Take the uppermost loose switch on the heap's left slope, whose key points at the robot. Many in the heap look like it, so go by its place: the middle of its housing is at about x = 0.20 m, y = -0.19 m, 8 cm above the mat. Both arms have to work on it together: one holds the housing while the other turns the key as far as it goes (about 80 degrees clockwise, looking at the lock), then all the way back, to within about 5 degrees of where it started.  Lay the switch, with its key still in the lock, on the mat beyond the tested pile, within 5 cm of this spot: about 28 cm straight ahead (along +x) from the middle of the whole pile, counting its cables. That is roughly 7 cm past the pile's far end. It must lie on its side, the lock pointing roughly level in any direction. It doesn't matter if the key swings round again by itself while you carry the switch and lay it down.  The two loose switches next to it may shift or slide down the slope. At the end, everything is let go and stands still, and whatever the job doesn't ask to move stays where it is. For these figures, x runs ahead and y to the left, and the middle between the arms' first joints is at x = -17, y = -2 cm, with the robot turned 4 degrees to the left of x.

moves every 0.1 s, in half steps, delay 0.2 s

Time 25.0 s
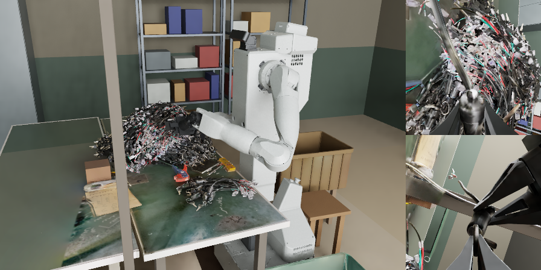C519 R469653707424504435521407471005e586680815 L461652699440553559477417551024e582653610

R501502498507500505500
hold
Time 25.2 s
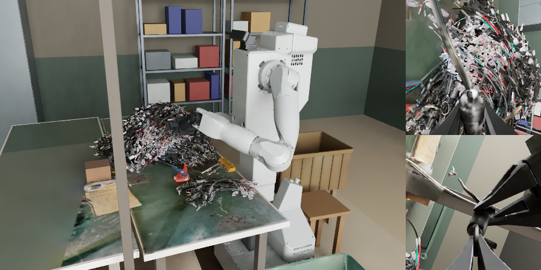C519 R469653707423503436524408468005e586680815 L461652699440553559477417551024e582653610

hold
hold
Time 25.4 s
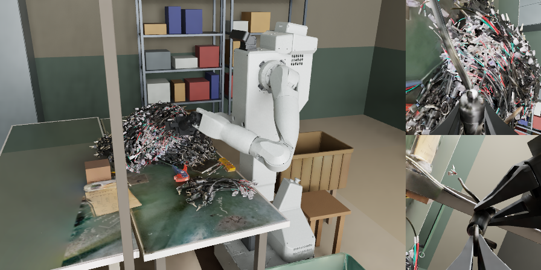C519 R469653707423503436525409467005e586680816 L461652699440553559477417551024e582653610

hold
R503502499502500501520
R504500499502500501520
R516500510500500500515
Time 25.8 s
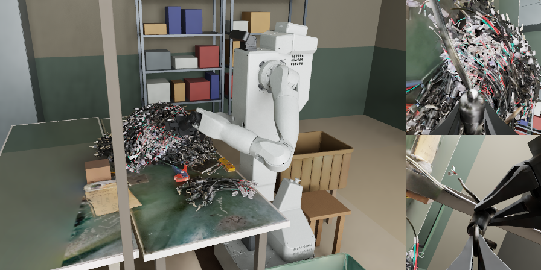C519 R469654707423503436525409466007e585680816 L461652699440553559477417551024e582653610

R522500521
R533502531 L500508487500494500490
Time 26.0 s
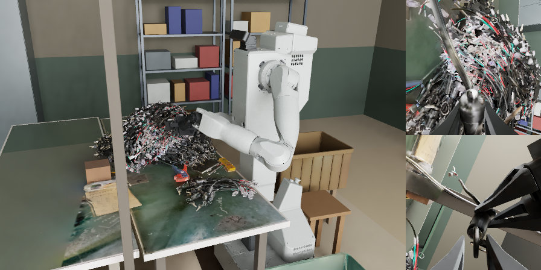C519 R470654706423503436525409466022e586680816 L461652699440553559477417551024e582653610

R538504537 L499516474501490498490e523514508
R530502530 L499532455499484496490e537518509
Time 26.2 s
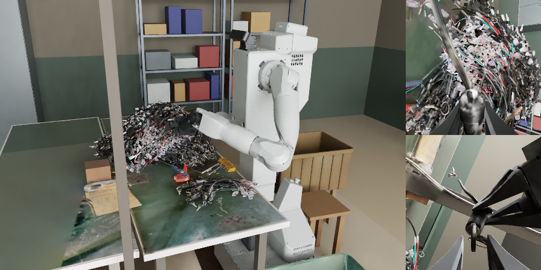C519 R473654708424503435525409466024e588679818 L461652698439553559477417551024e582653610

R520502520 L501546443500478494490
R510498514 L504550442500478494490
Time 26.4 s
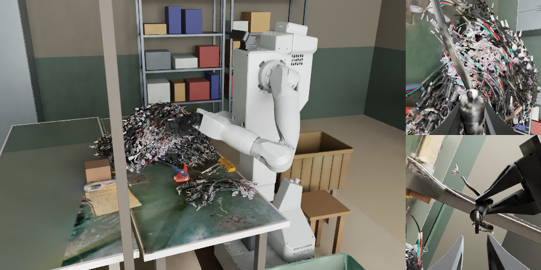C519 R476654711424504435525409466024e591677822 L460652695436552557475417549024e584654611

R503498510 L503552437500478494490
R500496506 L498548429500476494490e543514509
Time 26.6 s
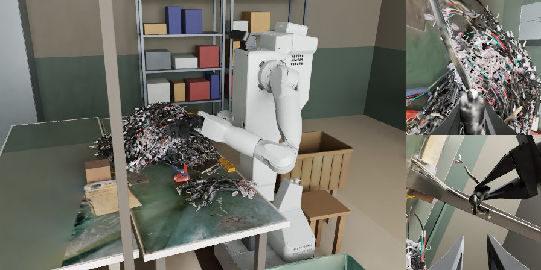C519 R478654712424504435524409466024e593676824 L460656690433553552470417546024e588655611

R499500504 L500548430500476494490e543520515
R499500504 L503538456500484494490
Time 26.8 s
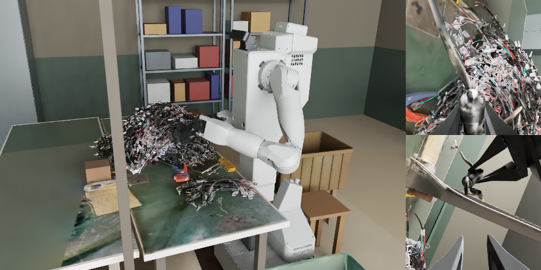C519 R478654713424504435525409466024e593675824 L460660684430554547465417544024e592656611

R499498504 L507546469502488494490
L501544456501484496490
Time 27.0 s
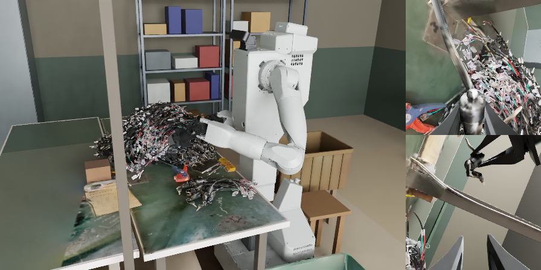C519 R478654713424504435525409466024e594675824 L459663675427555540460418541024e596657612

L497546437499478496490e532520522
L501540449498484495490e525524526
